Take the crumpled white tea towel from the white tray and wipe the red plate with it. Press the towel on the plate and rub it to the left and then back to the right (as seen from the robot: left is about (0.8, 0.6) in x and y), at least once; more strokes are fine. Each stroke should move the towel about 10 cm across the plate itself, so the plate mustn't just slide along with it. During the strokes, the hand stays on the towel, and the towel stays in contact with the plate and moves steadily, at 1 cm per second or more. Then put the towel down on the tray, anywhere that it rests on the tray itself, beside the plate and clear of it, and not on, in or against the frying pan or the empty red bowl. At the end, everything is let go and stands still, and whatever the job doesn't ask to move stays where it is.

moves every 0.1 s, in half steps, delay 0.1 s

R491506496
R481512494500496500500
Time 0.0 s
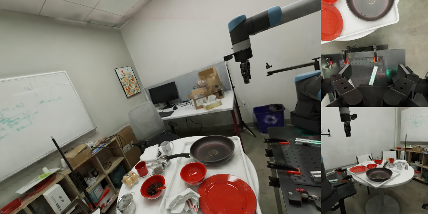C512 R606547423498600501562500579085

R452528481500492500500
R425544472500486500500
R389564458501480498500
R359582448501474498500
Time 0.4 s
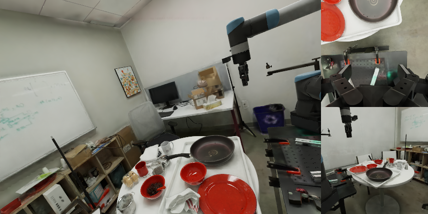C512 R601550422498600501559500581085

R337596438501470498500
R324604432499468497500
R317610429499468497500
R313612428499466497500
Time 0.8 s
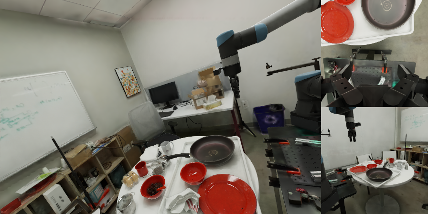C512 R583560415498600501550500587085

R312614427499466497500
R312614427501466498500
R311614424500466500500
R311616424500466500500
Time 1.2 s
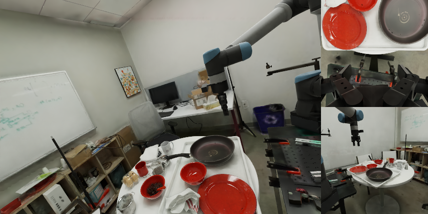C512 R560573407499600501537500593085

R311616424501466498500
R312616427499466497500
R312616427499466497500
R312616427499466497500
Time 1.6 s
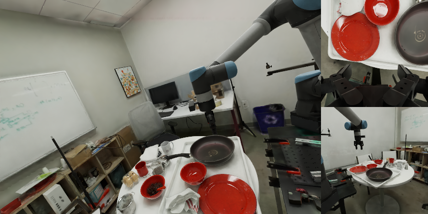C512 R537586399499600501524500597085

R313618428499466497500
R314620426501466498500
R320628428501470498500
R326636429501472498500
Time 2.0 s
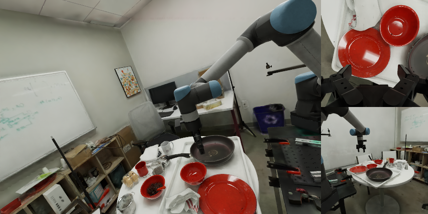C512 R514599390500600500510500599085

R343640436501478498500
R357642442499484497500
R382630451499490497500
R404618460499494497500
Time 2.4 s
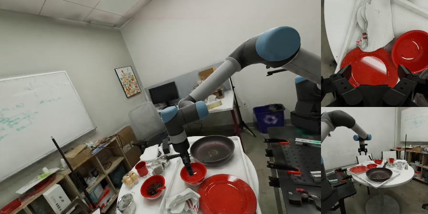C512 R494614383500600500501500600085

R430594470
R451574477
R472550484
R486534487
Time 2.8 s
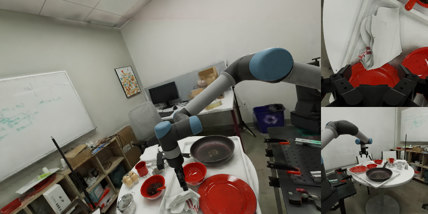C512 R483626379500600500499500600085

R495522491
R501514494
R502510494
R504508495
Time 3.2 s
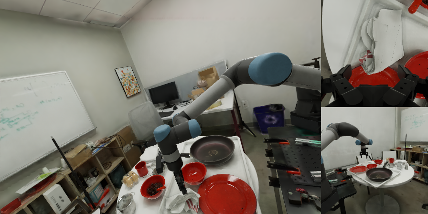C512 R482628378500600500499500600085

R503508497
R503506497
R503504499
hold
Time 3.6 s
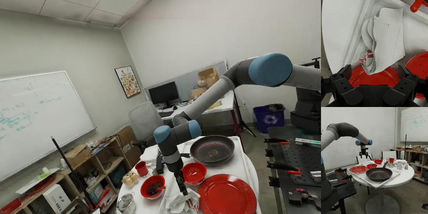C512 R482629378501600500499500600085

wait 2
R498508506500498500500
R494518508
R490542513500494500500
R484564517502492501500
R484576517501494503500
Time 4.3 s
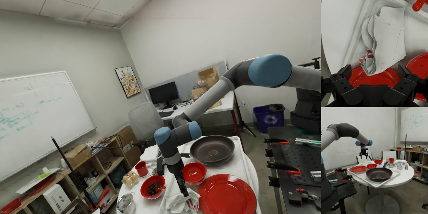C512 R482631378501600500497500600085

R487582516
R490576513
R493570510
R496556509
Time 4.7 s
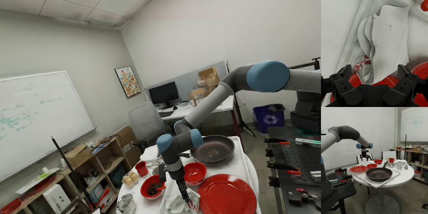C512 R481642379500600500495500600085

R496544509
R499530508500500500460
R499518508500500500460
R499510508500500500460
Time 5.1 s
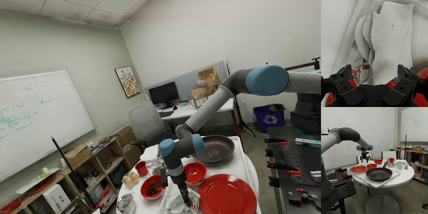C512 R480647379500600500495500600085

R499504508
R499502508500500500460
R499502508500500500460
R498502506500500500460
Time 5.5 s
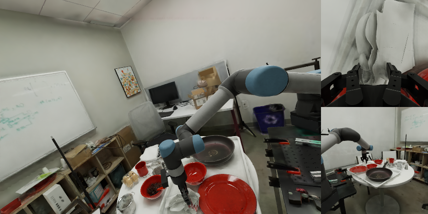C512 R480647379500600500495500600045

R498500504500500500460
R499500502500500500467
R500500500500500500471
R500500500500500500472
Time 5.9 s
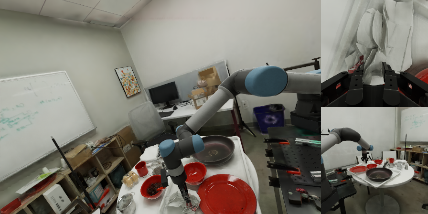C512 R480647380500600500495500600028

R501500498500500500472
hold
hold
hold
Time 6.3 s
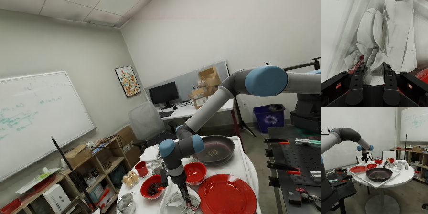C512 R480647380500600500495500600028

hold
hold
hold
hold
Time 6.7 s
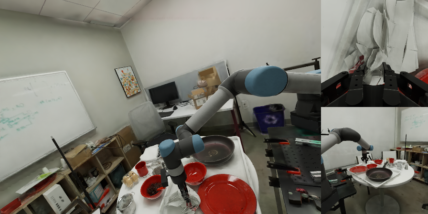C512 R480647380500600500495500600028

hold
hold
hold
hold
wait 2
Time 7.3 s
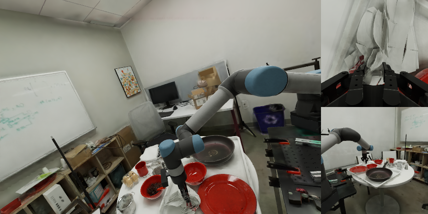C512 R480647380500600500495500600028

hold
hold
hold
hold
